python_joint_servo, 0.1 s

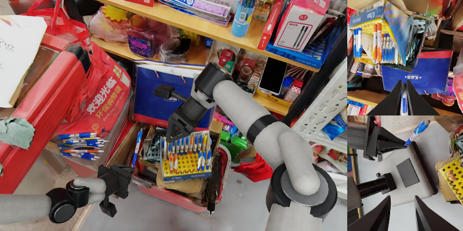R joints -81 32 -76 -70 48 54 -79, 439 -90 244, -38 51 -78, 71 -38 -59, 29. L joints -67 46 -107 -108 -94 15 -21, 388 32 107, 61 -47 -64, 45 87 -21, 6. Camera 101 -82 970, 49 -1 -87, 1 -100 2
right.servo_j([-1.416, 0.562, -1.320, -1.221, 0.845, 0.951, -1.373])
right.gripper.move(0.029)
left.servo_j([-1.161, 0.795, -1.865, -1.889, -1.636, 0.255, -0.368])
left.gripper.move(0.006)

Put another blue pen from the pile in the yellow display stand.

right.servo_j([-1.403, 0.567, -1.318, -1.239, 0.876, 0.962, -1.342])
right.gripper.move(0.030)
left.servo_j([-1.195, 0.759, -1.925, -1.824, -1.858, 0.274, -0.265])
left.gripper.move(0.001)
